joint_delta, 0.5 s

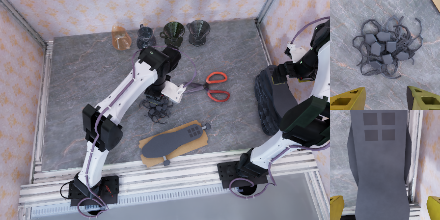R joints -32 106 105 -88 2 -29, 291 -490 200, 1 -4 -100, -6 -100 4, 80. L joints -40 131 131 -90 0 75, 319 4 144, 0 1 -100, -88 48 1, 39. Camera -4 3 878, 33 -2 -94, -11 -99 -2

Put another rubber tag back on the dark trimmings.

done
